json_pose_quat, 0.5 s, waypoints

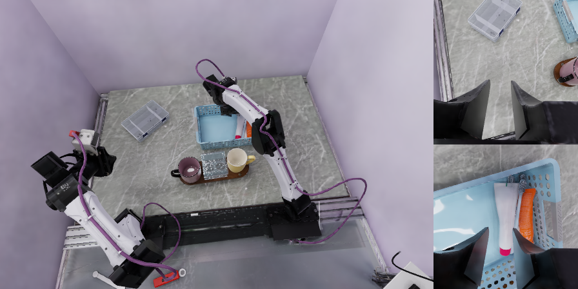R 464 -129 93, 40 -40 -82, -24 -91 33, 36. L 207 347 261, 85 -21 -48, -23 -97 2, 34. Camera -148 -1 940, 47 -3 -88, -10 -100 -2
{"right": {"position": [0.464, -0.129, 0.093], "rotation": [0.191, 0.951, -0.079, 0.228], "gripper": 0.036}, "left": {"position": [0.207, 0.347, 0.261], "rotation": [0.068, 0.854, -0.097, 0.507], "gripper": 0.034}}

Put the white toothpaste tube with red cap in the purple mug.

{"right": {"position": [0.462, -0.130, 0.080], "rotation": [0.211, 0.949, -0.080, 0.222]}}
